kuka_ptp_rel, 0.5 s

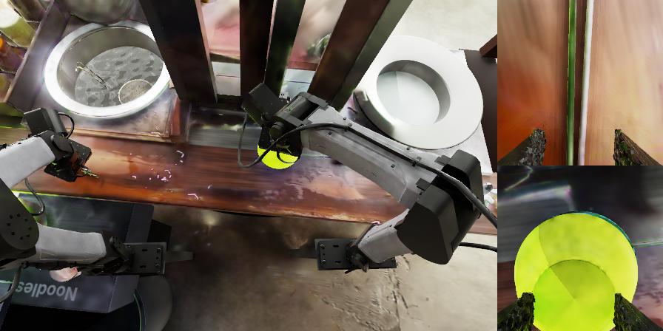R joints 43 99 76 -58 17 56, 285 -108 119, 31 -11 -95, -26 -96 2, 54. L joints 24 92 43 -23 -19 -42, 260 485 21, 14 41 -90, 93 -36 -2, 47. Camera 7 -2 730, 33 -3 -94, -2 -100 2

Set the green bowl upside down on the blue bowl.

R: PTP_REL {A1 0.04, A2 -0.02, A3 -0.04, A4 0.03, A5 -0.05, A6 0.00}
R: GRIP(13.9)
L: PTP_REL {A1 -0.08, A2 -0.01, A3 0.12, A4 -0.40, A5 -0.09, A6 0.02}
L: GRIP(48.4)
